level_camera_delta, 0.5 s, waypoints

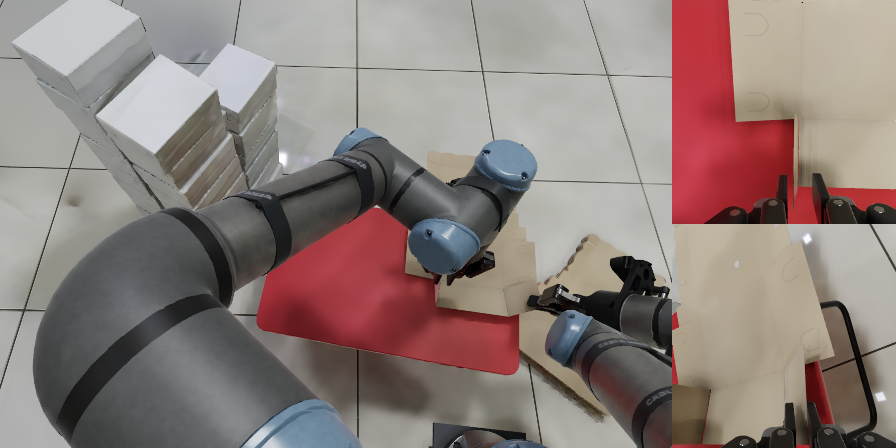R 392 830 239, -48 80 37, 73 60 -33, 12. L 214 798 277, -5 99 -15, 99 3 -12, 21. Camera 886, 2 90 43, 100 -2 0

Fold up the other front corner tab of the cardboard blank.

R497496504500500500488 L500500500500500500499
